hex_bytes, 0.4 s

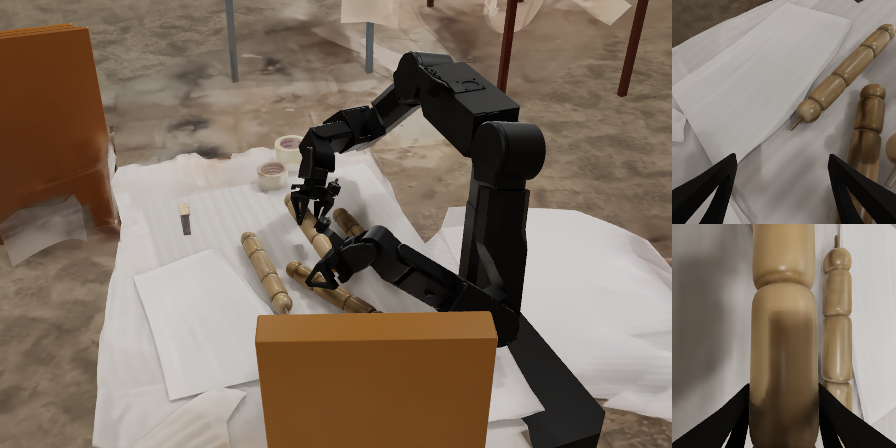R -70 1132 1662, -16 78 -60, -81 -45 -37, 48. L -40 1060 1357, -71 66 25, 40 9 91, 72. Camera 1239, 0 56 83, 100 0 0

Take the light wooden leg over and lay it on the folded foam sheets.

9EE95696E5C481E683F0D8C298383A5856C1A5B435
